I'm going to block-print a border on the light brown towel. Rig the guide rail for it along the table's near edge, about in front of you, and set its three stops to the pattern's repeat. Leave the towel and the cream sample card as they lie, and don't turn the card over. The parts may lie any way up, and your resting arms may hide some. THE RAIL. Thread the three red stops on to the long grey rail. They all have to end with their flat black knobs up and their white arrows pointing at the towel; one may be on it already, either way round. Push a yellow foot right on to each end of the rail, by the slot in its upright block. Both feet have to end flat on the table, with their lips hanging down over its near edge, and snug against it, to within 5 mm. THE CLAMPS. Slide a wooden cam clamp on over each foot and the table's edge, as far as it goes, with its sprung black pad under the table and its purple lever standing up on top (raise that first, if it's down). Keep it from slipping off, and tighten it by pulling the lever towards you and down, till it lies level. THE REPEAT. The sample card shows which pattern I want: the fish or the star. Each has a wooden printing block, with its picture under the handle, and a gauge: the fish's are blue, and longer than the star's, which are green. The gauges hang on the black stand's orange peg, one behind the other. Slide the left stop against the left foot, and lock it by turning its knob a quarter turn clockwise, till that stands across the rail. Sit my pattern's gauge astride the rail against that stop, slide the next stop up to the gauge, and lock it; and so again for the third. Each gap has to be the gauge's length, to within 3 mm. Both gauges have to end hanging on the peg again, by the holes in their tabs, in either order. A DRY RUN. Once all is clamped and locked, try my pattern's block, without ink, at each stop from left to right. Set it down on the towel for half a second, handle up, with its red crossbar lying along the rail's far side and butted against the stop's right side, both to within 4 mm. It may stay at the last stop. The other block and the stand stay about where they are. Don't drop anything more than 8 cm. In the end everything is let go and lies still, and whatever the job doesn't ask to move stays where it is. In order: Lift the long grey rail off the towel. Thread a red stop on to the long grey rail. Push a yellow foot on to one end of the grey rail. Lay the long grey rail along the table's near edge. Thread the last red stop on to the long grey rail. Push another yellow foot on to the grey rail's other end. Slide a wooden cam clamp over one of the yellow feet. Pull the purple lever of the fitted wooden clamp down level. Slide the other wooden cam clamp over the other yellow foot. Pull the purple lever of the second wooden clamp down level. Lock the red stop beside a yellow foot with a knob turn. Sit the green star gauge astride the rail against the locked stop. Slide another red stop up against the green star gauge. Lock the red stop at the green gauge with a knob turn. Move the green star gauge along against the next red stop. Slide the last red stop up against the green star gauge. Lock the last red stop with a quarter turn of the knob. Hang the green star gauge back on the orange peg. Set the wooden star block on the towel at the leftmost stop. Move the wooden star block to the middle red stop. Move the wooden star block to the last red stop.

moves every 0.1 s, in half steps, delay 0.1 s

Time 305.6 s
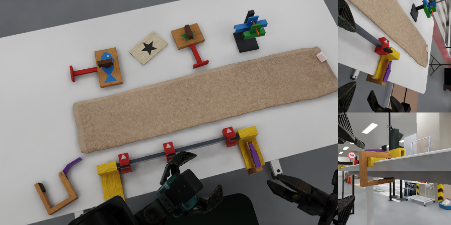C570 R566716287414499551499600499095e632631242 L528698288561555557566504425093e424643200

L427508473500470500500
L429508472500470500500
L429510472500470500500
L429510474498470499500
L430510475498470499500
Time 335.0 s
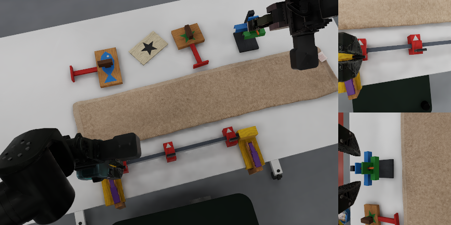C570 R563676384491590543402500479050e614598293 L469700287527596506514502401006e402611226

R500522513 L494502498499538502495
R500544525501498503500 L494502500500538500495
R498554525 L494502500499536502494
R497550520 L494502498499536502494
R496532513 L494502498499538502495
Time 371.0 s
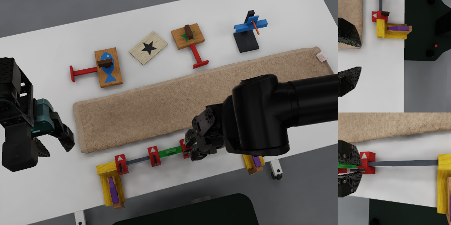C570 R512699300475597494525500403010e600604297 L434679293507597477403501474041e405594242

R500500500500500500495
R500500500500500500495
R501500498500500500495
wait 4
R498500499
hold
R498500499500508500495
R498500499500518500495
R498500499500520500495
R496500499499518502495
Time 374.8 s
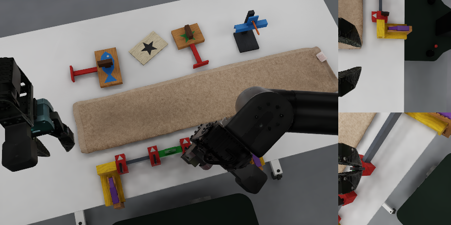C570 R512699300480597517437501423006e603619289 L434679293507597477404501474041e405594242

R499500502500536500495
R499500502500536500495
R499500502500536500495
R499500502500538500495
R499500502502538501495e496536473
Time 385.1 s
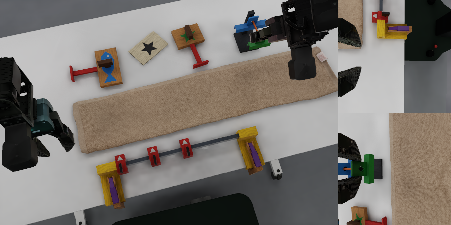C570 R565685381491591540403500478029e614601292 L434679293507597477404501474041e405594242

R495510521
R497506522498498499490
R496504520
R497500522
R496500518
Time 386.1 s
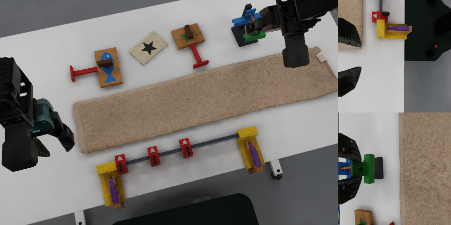C570 R563688389490592539403499477029e603600297 L434679293507597477404501474041e405594242

R498498506
hold
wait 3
R505494497500494500490
R511488493500488500490
R518484491501488498490
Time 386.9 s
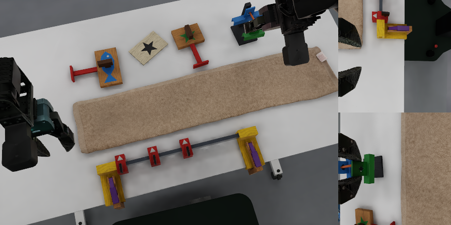C570 R562687390489592538404499474029e602599298 L434679293507597477404501474041e405594242

R520486490501488498490
R511492493500492500490
R508498496
hold
hold
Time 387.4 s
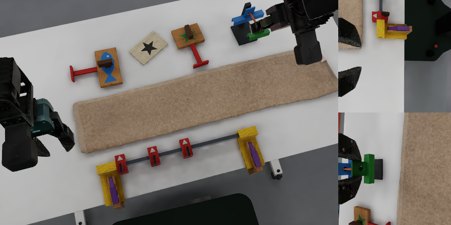C570 R565685388487592538406500467029e605597297 L434679293507597477404501474041e405594242

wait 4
R497506509
R492510518
R488510523
R487504525
R492502525
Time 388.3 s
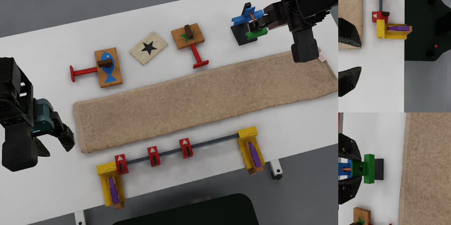C570 R564687391487592537406500467030e601597299 L434679293507597477404501474041e405594242

R492500523
R492498518
R492498516
R492500516
R492500518
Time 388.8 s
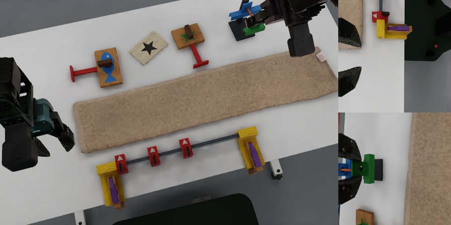C570 R563688395487592537405500467030e594597301 L434679293507597477404501474041e405594242

R492500516
R494498511
R498496506
R498496506
R496496505
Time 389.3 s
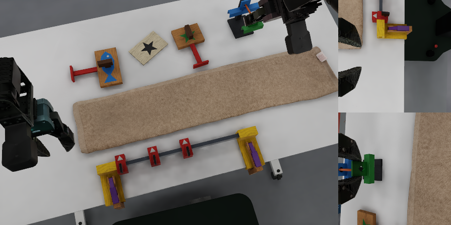C570 R562688397487592537405500467030e589597302 L434679293507597477404501474041e405594242

R497498503
R497498503
R497498503
hold
hold
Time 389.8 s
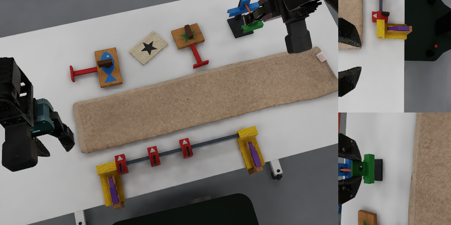C570 R562688398487592538405500467030e589596302 L434679293507597477404501474041e405594242

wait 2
R502488488500502500490
R503478478500504500490
R502484482
R501498490
R499504496
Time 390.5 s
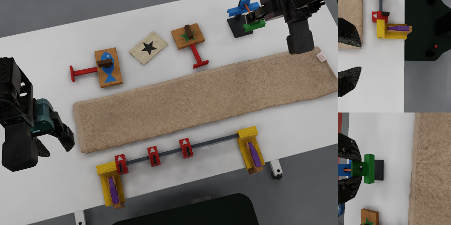C570 R562685396488591539405500469029e595596301 L434679293507597477404501474041e405594242

R501502496
R501502496
R501502496
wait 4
R497506509
R494510519
R492510525
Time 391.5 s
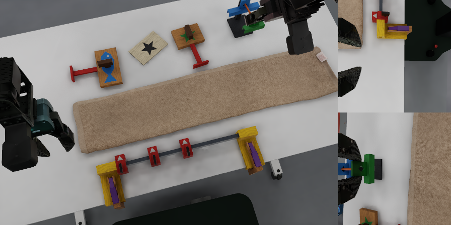C570 R562686396487592538405499469030e592596301 L434679293507597477404501474041e405594242

R492506525
R494502523
R494500523
R495498521
R496498518
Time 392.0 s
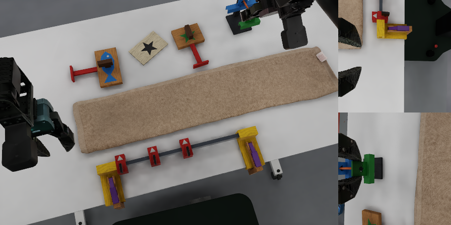C570 R560688401487592538405499469030e577596303 L434679293507597477404501474041e405594242

R497498514504502499490
R499498510
R499500504
hold
hold
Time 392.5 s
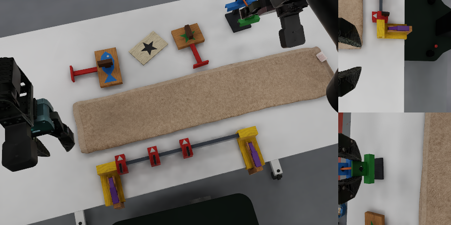C570 R560688403487591540405500470030e573597302 L434679293507597477404501474041e405594242

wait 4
R512500483
R525502464502500501490
R547508472506502502490e673516482
R559516480508504503490e628520476
R562522491506504502490
R554526497504502501490
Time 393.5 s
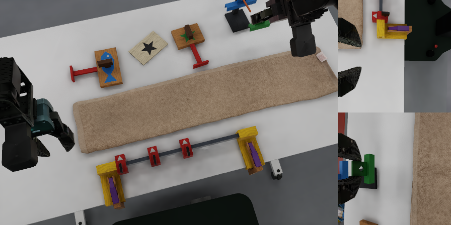C570 R568690399488589543404501472030e596599300 L434679293507597477404501474041e405594242

R563528496502504501490
R566528497503506499490
R541520497
R535518497502502501490
R534516499
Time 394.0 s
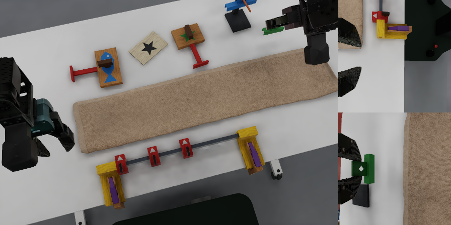C570 R580695399489588546403501475030e603602297 L434679293507597477404501474041e405594242

R544520496
R528514497501502498490
R513516498
R508520496
R505522497
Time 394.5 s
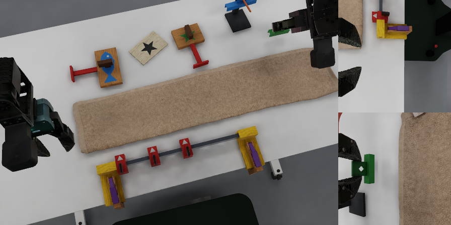C570 R586698400489587548403501476030e604603296 L434679293507597477404501474041e405594242

R505520497
R505518497
R505516497
R504518495
R503514497
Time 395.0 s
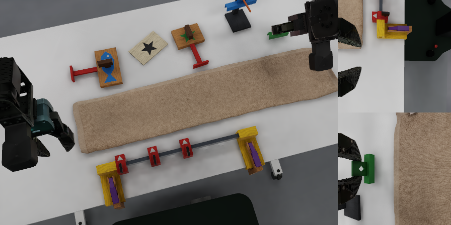C570 R587702400489587548403501476030e602605296 L434679293507597477404501474041e405594242

R503510497
R503504499
R501502496
R501502496
R501502496
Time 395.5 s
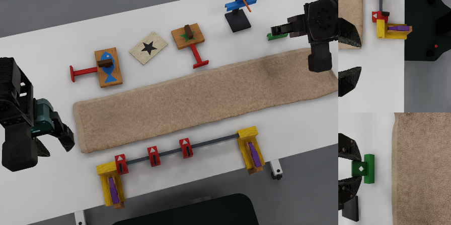C570 R587703400489587548403501476030e601606296 L434679293507597477404501474041e405594242

R505502497
R503502497
R503502497
hold
hold
hold
